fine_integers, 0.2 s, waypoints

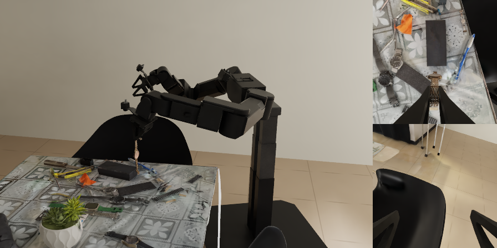R 612 -270 199, 86 -9 -51, -2 -99 14, 99. L 636 347 189, 33 -23 -92, -57 -82 0, 12. Base. Camera 706 1943 819, -15 -93 -34, -99 16 0
61180,-27030,19919,26141,878,14850,9911,63643,34660,18886,28195,-8870,5915,1208,0,0,0

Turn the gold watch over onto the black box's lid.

61201,-27023,19914,26142,874,14850,9911,65289,33742,17158,28405,-8879,5387,634,0,0,0
